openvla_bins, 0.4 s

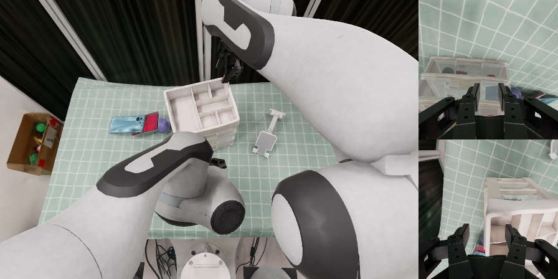R 43 -214 708, -25 44 86, 27 89 -37, 50. L -28 77 721, -19 -20 96, -93 34 -12, 26. Camera 848, 1 -38 -93

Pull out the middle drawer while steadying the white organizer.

125 133 138 128 128 127 150 145 118 154 132 127 139 80
